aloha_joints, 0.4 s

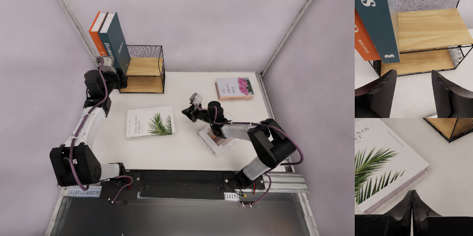R joints 33 95 39 45 -27 -4, 335 -4 118, 50 85 -19, 86 -51 -1, 0. L joints 6 77 58 11 14 0, 443 315 270, 97 -14 -18, -14 -99 2, 52. Camera -122 16 845, 50 2 -87, 2 -100 -1
[0.106, 1.338, 1.010, 0.186, 0.240, 0.005, 0.60, 0.574, 1.663, 0.674, 0.777, -0.469, -0.074, 0.00]

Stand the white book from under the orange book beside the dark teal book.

[0.265, 1.239, 0.947, -0.096, 0.612, 0.093, 0.39, 0.498, 1.646, 0.653, 0.728, -0.688, -0.032, 0.00]
